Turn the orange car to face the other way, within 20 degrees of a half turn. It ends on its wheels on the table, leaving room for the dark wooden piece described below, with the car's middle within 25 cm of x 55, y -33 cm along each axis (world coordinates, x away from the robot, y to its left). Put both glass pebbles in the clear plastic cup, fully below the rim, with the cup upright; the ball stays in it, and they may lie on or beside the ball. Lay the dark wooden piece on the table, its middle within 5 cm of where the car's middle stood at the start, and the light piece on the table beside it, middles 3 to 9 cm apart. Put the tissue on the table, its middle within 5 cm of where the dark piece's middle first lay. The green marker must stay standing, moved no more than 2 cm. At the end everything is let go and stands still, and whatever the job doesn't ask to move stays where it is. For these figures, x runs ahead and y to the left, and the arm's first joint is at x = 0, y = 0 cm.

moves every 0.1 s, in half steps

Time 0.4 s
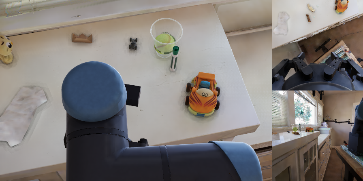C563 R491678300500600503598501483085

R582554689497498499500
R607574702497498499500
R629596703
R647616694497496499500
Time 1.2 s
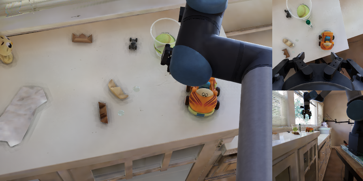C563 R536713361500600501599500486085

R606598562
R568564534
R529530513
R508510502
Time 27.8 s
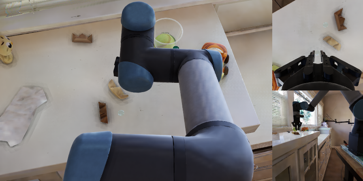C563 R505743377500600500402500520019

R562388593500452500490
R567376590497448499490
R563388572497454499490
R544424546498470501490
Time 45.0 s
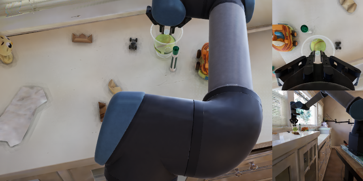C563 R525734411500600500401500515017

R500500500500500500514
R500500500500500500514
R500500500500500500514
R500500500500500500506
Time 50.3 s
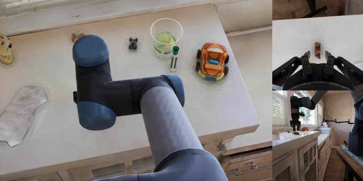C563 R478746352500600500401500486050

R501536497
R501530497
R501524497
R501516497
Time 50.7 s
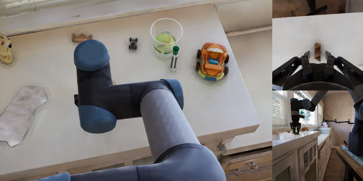C563 R478750352500600500401500486050

R500510496
R501506497
R501506497
R501506497498500501460
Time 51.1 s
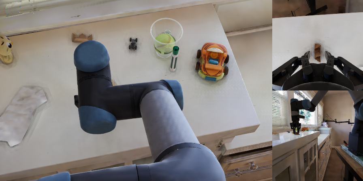C563 R478751352500600500401500486050

R501506497498500501460
R501504497498500501460
R502502499500502500466
R502502499500502500480
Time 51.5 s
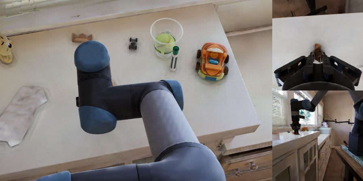C563 R478751352500600500401500486019

R502500499500502500481
R502488499500500500481
R502476499500500500481
R500466500
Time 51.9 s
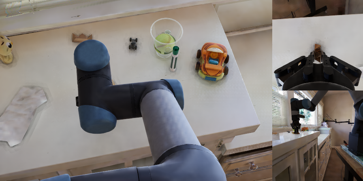C563 R478749352500600500401500486019

R501464502
R501472502
R499470503
R500466504
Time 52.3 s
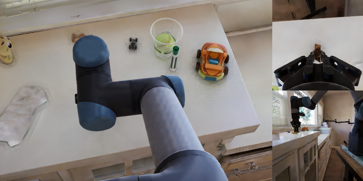C563 R478745352500600499401500487019

R500460504
R500460504
R499470503
R499480503
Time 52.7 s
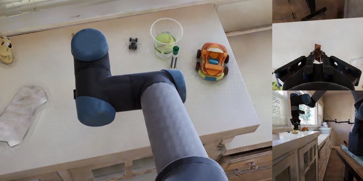C563 R478740352500600500401500487019

R501492502
R499494503
R499494503
R501494502
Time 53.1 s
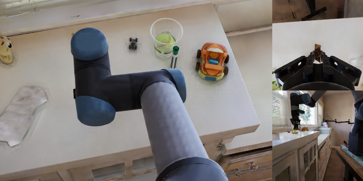C563 R478739352500600500401500487019

hold
hold
hold
hold
R516502507
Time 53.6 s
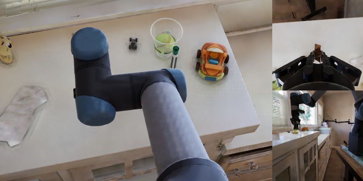C563 R479739352500600500401500487019

R557506524500496500490
R614512545500492500490
R669520558500488500490
R710524559498488501490
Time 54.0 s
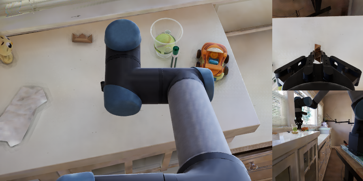C563 R501740360500600500402500482019

R731526549498486501490
R734526533500486500490
R714526517500488500490
R674522504500490500490
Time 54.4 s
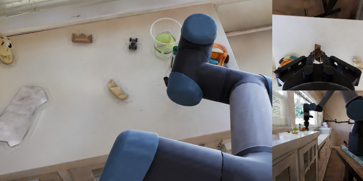C563 R541744365500600500403500474019

R614516498498494501490
R550510498
R513508502
R500506500
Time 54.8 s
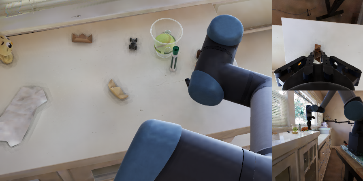C563 R551745365500600500404500472019

R500506500
R498506501
R498504501
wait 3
R500510500
R500520500
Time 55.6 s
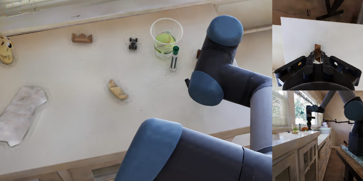C563 R551746365500600500404500472019

R500524500
R499520498
R499518498
R499518498
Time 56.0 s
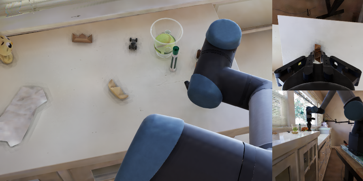C563 R551750365500600500404500472019

R499512498
R498506497
R498504497
R498502497
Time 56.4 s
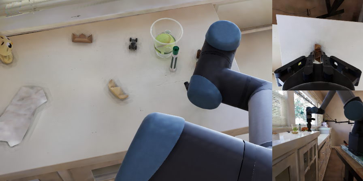C563 R551751365500600500404500472019

R499502498500500500520
R499500498500500500520
R499500498500500500520
R499498498500500500512
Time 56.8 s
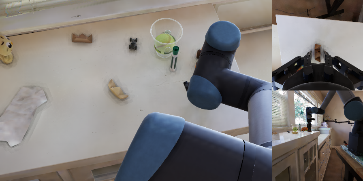C563 R551751365500600500404500472038

R500486500
R500474500
R500466500
R501468502502500499512
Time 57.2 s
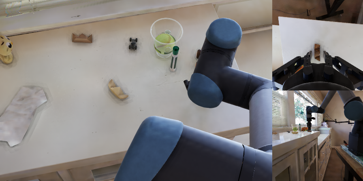C563 R551747365500600499404499472039

R502470503502500499512
R502480503502500499511
R502486503
R502492503
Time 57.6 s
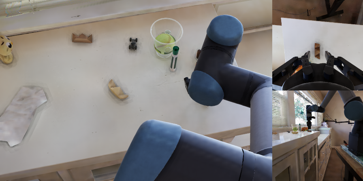C563 R551745365500600500404500472050

R501494502
R501494502
R501494502
R501496502
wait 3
R475498508500494500500
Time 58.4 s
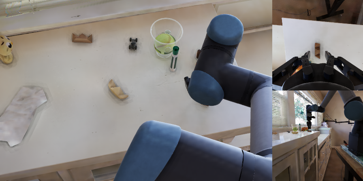C563 R551744365500600500404500472050

R404498523500478500500
R314496537500460500500
R243498533498446501500
R220500517498442501500
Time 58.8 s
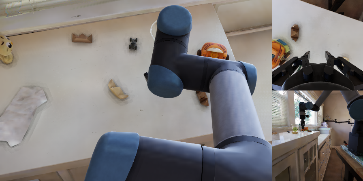C563 R517743371500600500414500449050

R246502496497446499500
R324504488499462498500
R418506489499482498500
R481508495
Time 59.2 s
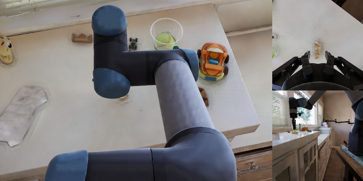C563 R488742370501600501427501432050

R501508497
R502508499
R502508499
R502506499
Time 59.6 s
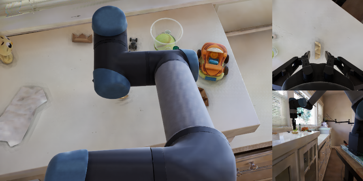C563 R488743369501600500427501432050

hold
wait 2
R500512500
R500522500
R500528500
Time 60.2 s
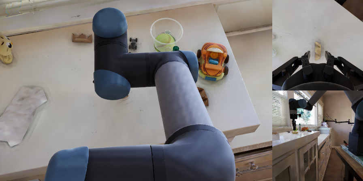C563 R488745370501600500427501432050

R499526498
R499522498498502501500
R500520500
R500518500
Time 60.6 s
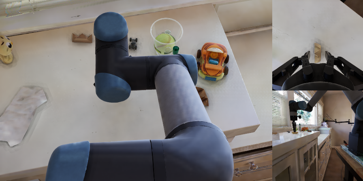C563 R488749369500600499426500433050

R498512501
R500512500
R500512500
R500510500
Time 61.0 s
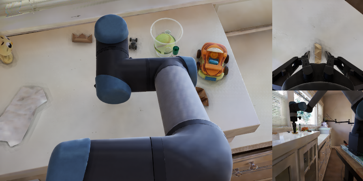C563 R488751370500600499426500433050

R497504499
hold
hold
hold
R499502498501500502460
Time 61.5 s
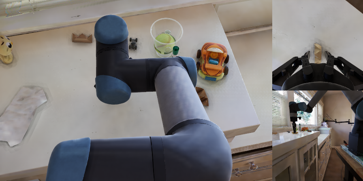C563 R488751369500600499426500433049

R500502500501500502460
R500500500500500500460
R501498502502500499466
R500498500502500499480
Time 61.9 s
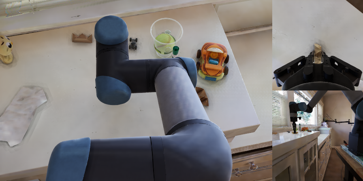C563 R488752369500600500426500433020

R500500500500500500480
R500486500500500500480
R500474500
R498466501
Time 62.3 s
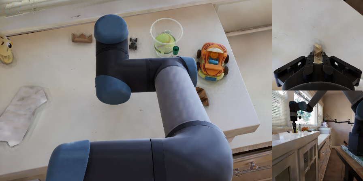C563 R488749369500600500426500433020

R498472501
R499482503
R499490503
R499492503
